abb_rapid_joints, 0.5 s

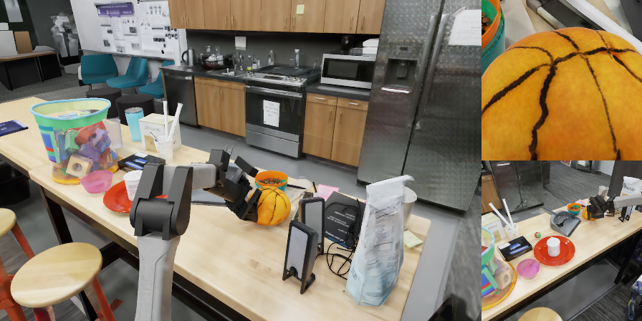R joints 15 116 92 -26 36 36, 506 49 38, 65 -44 -62, -57 -82 -1, 74. Camera -201 -324 612, 79 44 -44, 47 -88 -3
MoveAbsJ [14.6,116.3,91.7,-25.6,36.4,35.7], vmax, fine, tool0;
g_MoveTo 73.6;

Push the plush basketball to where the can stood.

MoveAbsJ [19.7,104.0,90.0,-39.7,39.6,41.3], vmax, fine, tool0;
g_MoveTo 73.9;
